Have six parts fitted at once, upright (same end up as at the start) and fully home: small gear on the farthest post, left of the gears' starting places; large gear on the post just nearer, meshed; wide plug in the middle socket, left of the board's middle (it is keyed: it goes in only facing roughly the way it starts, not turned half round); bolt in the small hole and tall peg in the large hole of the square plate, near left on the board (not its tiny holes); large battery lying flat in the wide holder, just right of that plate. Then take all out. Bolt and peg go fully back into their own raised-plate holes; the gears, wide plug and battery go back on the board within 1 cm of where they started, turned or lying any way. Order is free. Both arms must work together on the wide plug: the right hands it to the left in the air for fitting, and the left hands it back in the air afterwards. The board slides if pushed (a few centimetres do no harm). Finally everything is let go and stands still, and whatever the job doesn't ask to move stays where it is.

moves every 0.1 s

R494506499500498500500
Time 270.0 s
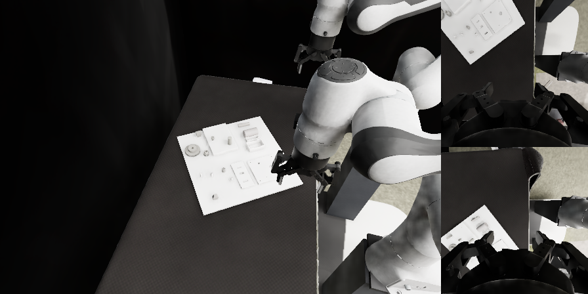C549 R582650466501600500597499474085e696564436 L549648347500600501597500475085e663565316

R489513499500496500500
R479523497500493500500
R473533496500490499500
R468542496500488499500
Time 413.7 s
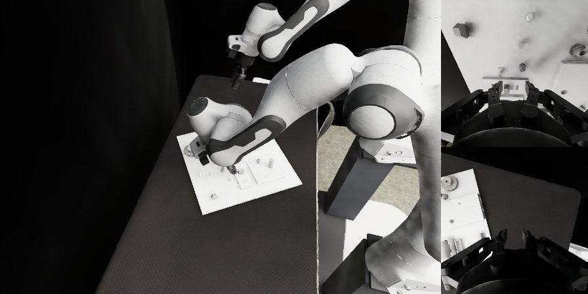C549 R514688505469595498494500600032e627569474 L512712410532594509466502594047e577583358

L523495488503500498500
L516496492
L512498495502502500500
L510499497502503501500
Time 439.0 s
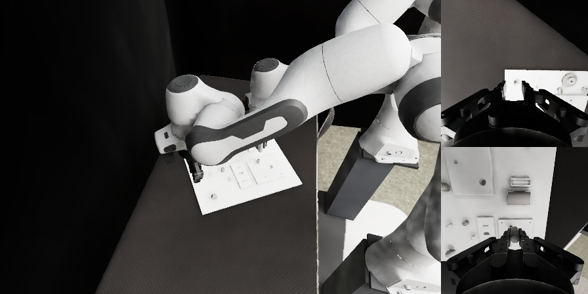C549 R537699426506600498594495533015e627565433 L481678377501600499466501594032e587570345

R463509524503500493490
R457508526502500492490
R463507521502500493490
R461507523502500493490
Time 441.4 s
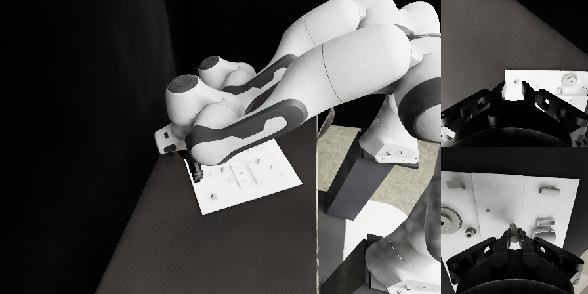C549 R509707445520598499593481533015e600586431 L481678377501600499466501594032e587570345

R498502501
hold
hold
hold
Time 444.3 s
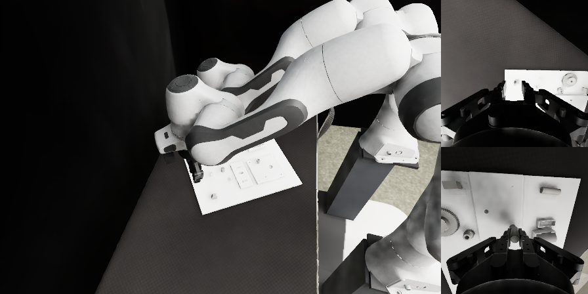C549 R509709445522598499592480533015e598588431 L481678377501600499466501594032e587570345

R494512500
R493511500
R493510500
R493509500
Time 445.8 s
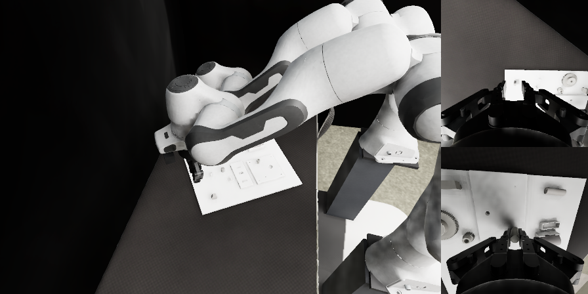C549 R508712445522598499592479533015e597590431 L481678377501600499466501594032e587570345

R502500500500500513490
R503501500500500516490
R504501500500500517490
R505501500500500518490
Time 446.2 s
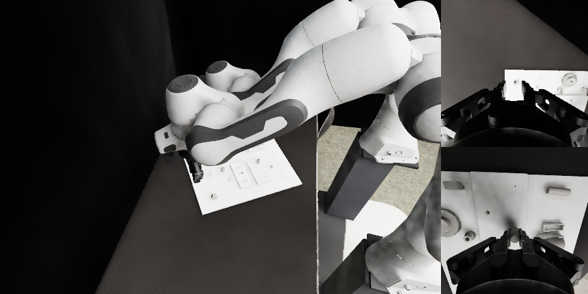C549 R509712445511599499594490533015e600585431 L481678377501600499466501594032e587570345

R505501500501500515490
R505500500501500511490
R504498500501500507490
R504499500500500505490
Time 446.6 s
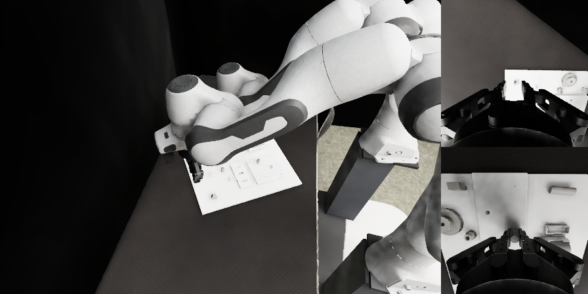C549 R509714445502600499594499533015e603583431 L481678377501600499466501594032e587570345

R504500500500500503490
R504501500
R504502500
R504504500
R504504500
R504504500
R504504500
R504504500
R504504500
R504504500
R504504500
R504504500
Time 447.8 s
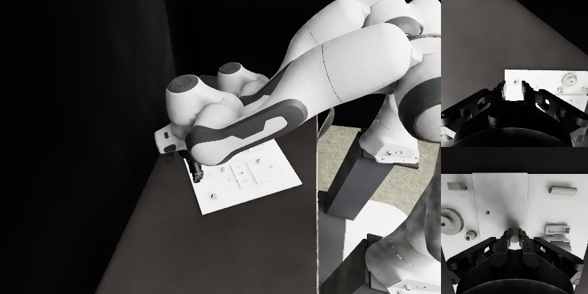C549 R509714445501600499594499533015e603583431 L481678377501600499466501594032e587570345

R502501500500500502539
R500498500500500502539
R500490500500500502538
R504483500500500501529
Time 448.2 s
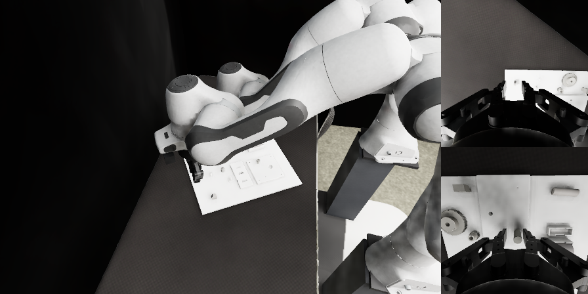C549 R507713445499600500594501533039e603582431 L481678377501600499466501594032e587570345

R508472498500500500520
R511462497500500499511
R525463488
R539469479500501497500
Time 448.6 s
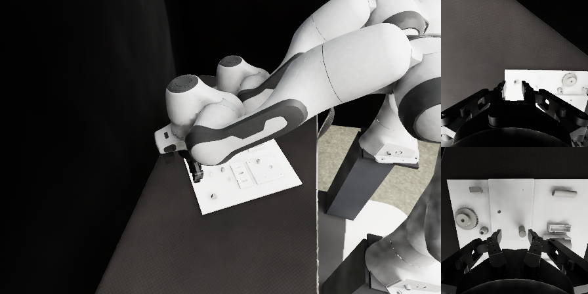C549 R505706444496600499594505534054e606579432 L481678377501600499466501594032e587570345

R547478476501501496500
R556487472501501495500
R559491471501502496500
R558493473501502496500
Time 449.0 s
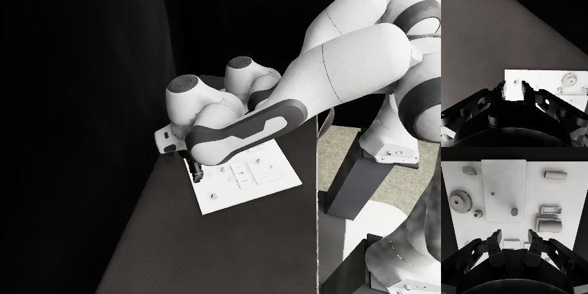C549 R514703434498600498594503534054e613574431 L481678377501600499466501594032e587570345

R558492474502502498500
R558492474502502498500
R556492475
R552502478
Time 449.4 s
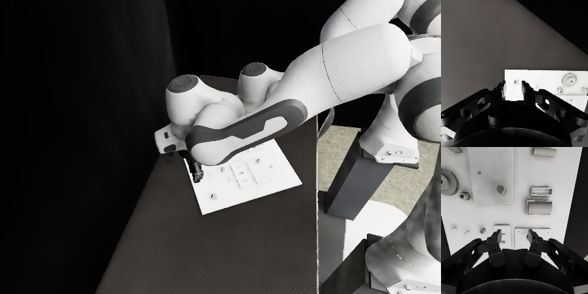C549 R525702425499600499594501534054e619570430 L481678377501600499466501594032e587570345

R547510482
R541517487
R534516492
R526516496
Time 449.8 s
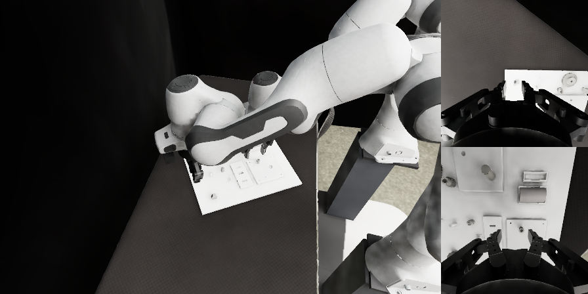C549 R532706421499600499594501534054e622568429 L481678377501600499466501594032e587570345

R519515499
R515515501
R513516502
R513516502
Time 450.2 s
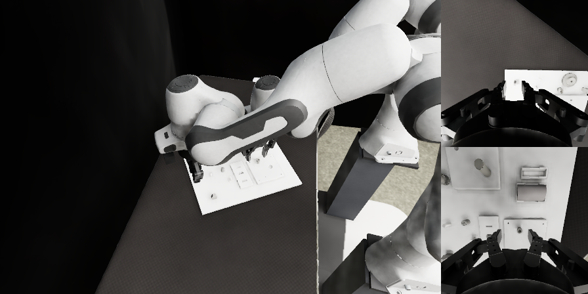C549 R534709420499600500594501534054e621569428 L481678377501600499466501594032e587570345

R512515502
R512514502
R511513501
R511510501
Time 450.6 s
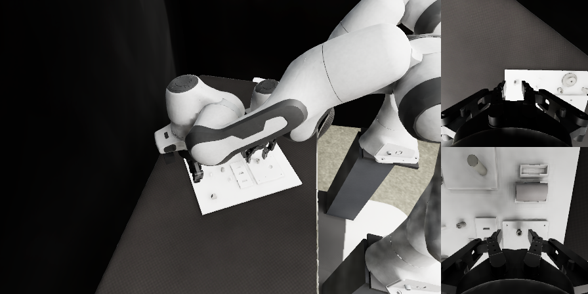C549 R534713421499600500595501533054e619571427 L481678377501600499466501594032e587570345

R510507501
R510505501
R510503501
R510503501
R510503501
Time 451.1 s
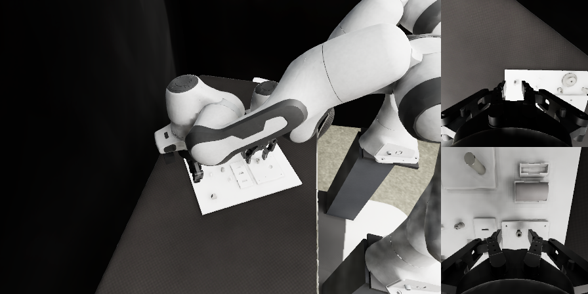C549 R534714421499600500595501532054e618571427 L481678377501600499466501594032e587570345

R510503501
R508502501
R506500500
R503498500
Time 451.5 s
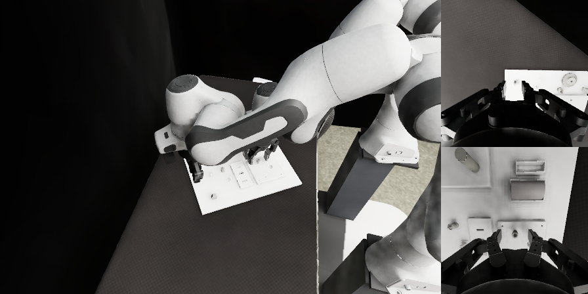C549 R536715421500600500595500533054e618571427 L481678377501600499466501594032e587570345

R501497500
R500497499
R500497499
R501497499
R501497500
R501498500
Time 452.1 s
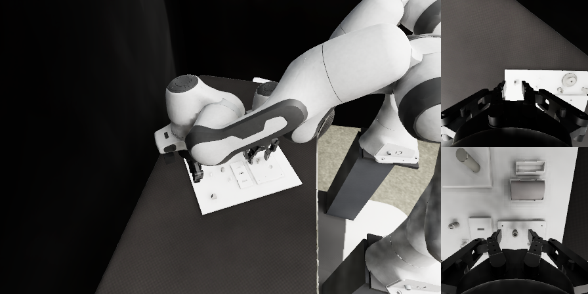C549 R536714421500600500595500533054e619571427 L481678377501600499466501594032e587570345

hold
hold
hold
hold
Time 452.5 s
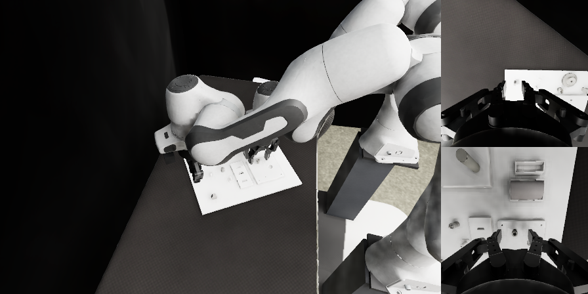C549 R537714421500600500595500533054e619570427 L481678377501600499466501594032e587570345

R500500500500500500460
R500500500500500500460
R500500500500500500460
R500500500500500500460
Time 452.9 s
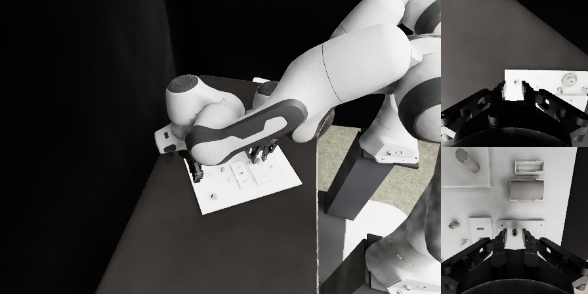C549 R537714421500600500595500533027e619570427 L481678377501600499466501594032e587570345

R500500500500500500468
R500500500500500500478
R500500500500500500487
R500500500500500500489
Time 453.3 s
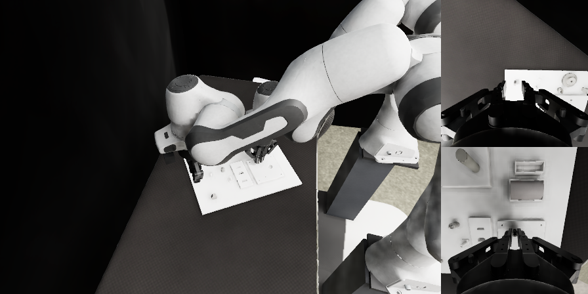C549 R537714421500600500595500533011e619570427 L481678377501600499466501594032e587570345

R501495500500500500489
R501490500500500500489
R502482500
R501474501500500499490
R501463501501500497490
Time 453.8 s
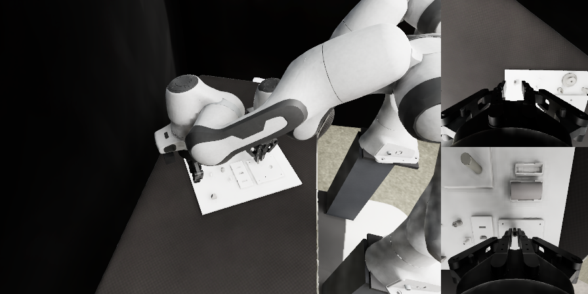C549 R537711421499600499594501533011e621569429 L481678377501600499466501594032e587570345

R502454501501500495490
R490457508501501493490
R477464516501502493490
R472475520502502493490
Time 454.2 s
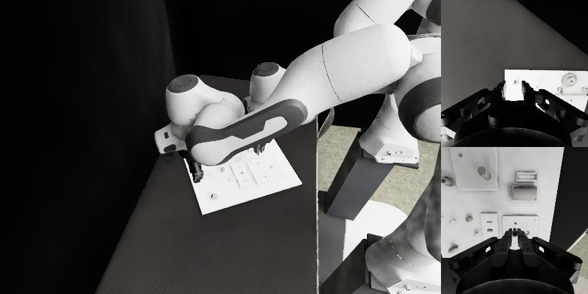C549 R534699422504600497594498533011e625565433 L481678377501600499466501594032e587570345

R465488526503501493490
R460498529504500492490
R456506530504499492490
R452510530504499492490
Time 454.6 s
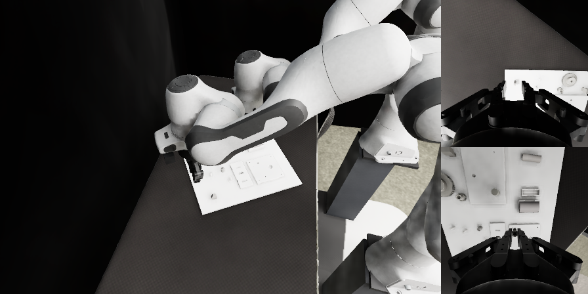C549 R526694430508600497594493533011e621568434 L481678377501600499466501594032e587570345

R450511528503499491490
R450510525502500491490
R448509524502500491490
R447509523501500492490
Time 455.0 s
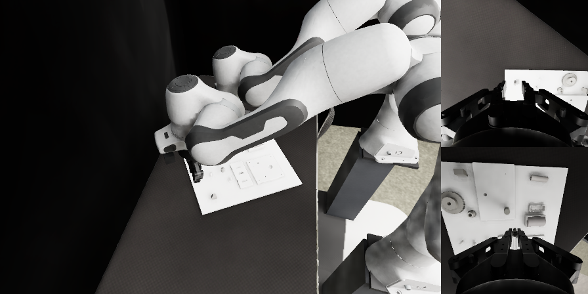C549 R515695437514599498594488533011e611574433 L481678377501600499466501594032e587570345

R448509523501499492490
R448510523501499492490
R449510523501499491490
R452511520501500492490
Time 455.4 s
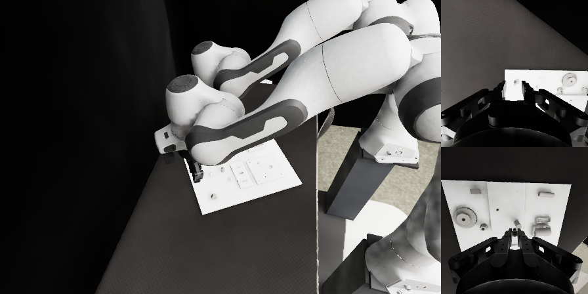C549 R502695446520598498593482533011e599586436 L481678377501600499466501594032e587570345

R460511514501500493490
R470518508501499495490
R478522503502499495490
R484524500502499496490
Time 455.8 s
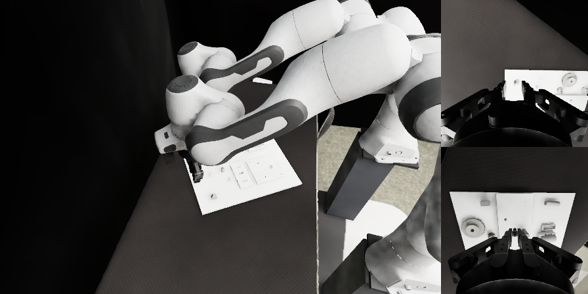C549 R495699450524597498592478533011e592595438 L481678377501600499466501594032e587570345

R487523499501499496490
R489520499501500497490
R491516500501500497490
R492513500501500497490
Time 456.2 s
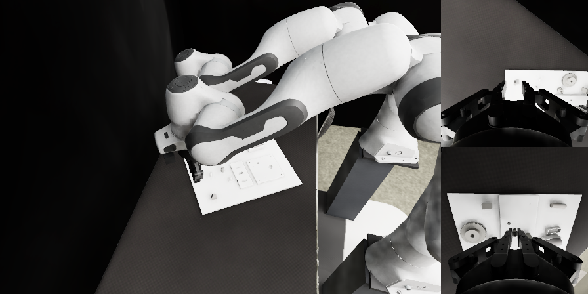C549 R493703450525597498592477533011e589600438 L481678377501600499466501594032e587570345

R493512499501500497490
R493512499501500497490
R493512499
R494510498
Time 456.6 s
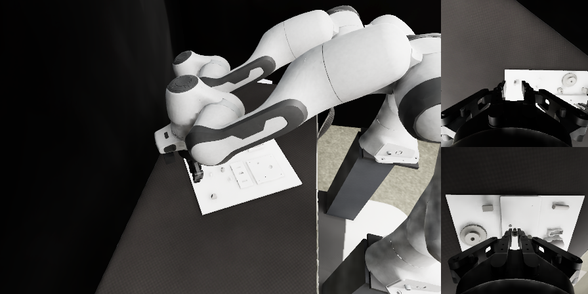C549 R492706451526597498591476533011e588603439 L481678377501600499466501594032e587570345

R495507498
R496505497
R497504497
R496503498
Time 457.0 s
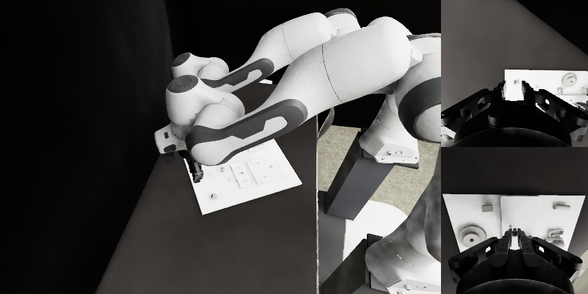C549 R492707451527596498591475534011e587605439 L481678377501600499466501594032e587570345

R495502499
R496500500
R497498500
R499498501
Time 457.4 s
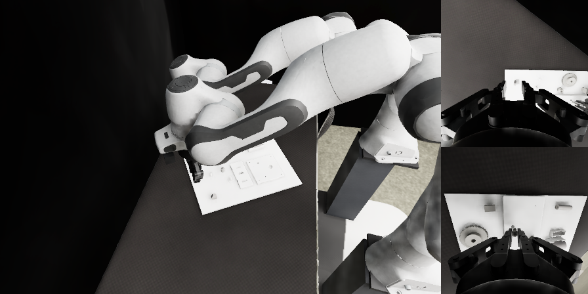C549 R490708450528596499591474534011e586607439 L481678377501600499466501594032e587570345

R500498501
R501499501
R502499501
R502499500
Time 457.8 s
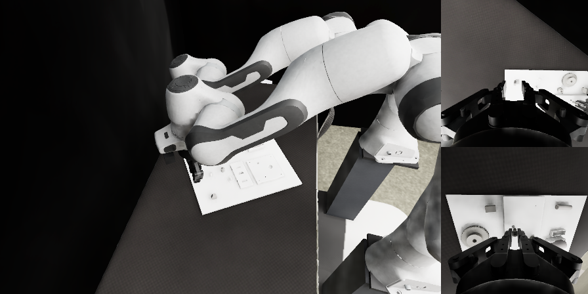C549 R490708450527596499591474533011e586607439 L481678377501600499466501594032e587570345

R502499500
R502499500
R502499500
hold
hold
R502500500
R502500500
R502500500
R502500499
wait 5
R499500501
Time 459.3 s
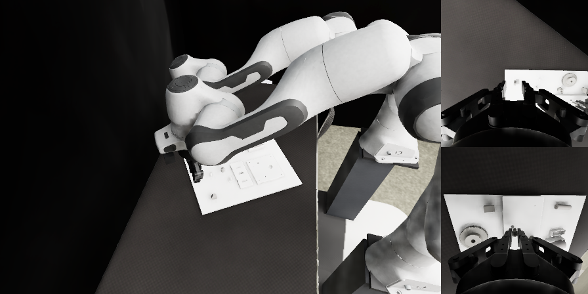C549 R491708450528596499591474533011e586607439 L481678377501600499466501594032e587570345

R499502501500500499490
R499505501
R499507501
R498508501
R498510501
R497511501
R497511501
R495511501
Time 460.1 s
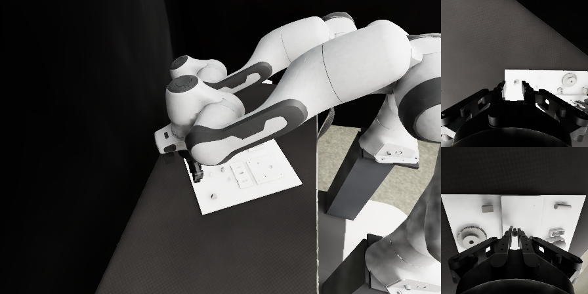C549 R491709450529596499591473533011e586607439 L481678377501600499466501594032e587570345

R494511501
R492511501
R491510501
R490509501
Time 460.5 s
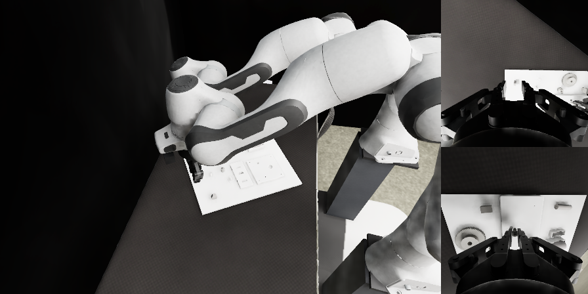C549 R492710451529596499590473533011e586608439 L481678377501600499466501594032e587570345

R490508501
R490507500
R490507501
R490507501
R490506500
